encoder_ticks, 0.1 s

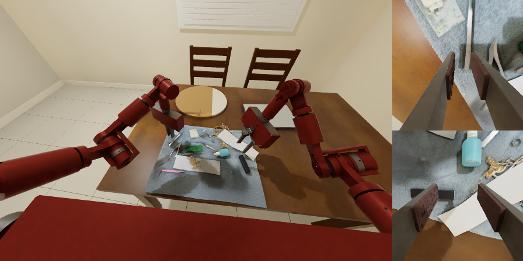R joints 162 -86 -115 -60 49 123 -75, 490 -178 98, -8 24 -97, 95 32 0, 48. L joints -142 -106 129 -63 -23 112 -15, 553 180 65, 0 1 -100, -49 -87 -1, 19. Torso joints 588. Base. Head 6 49. Camera 111 5 616, 66 6 -75, 9 -100 0
3895,1074,738,1371,2608,3444,1194,48,434,847,3512,1332,1792,3320,1875,19,588,0,0,2048,2113,2602

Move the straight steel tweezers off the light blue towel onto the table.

3895,1074,738,1371,2608,3444,1195,48,435,847,3512,1332,1792,3320,1875,19,588,3,-1,2048,2112,2601
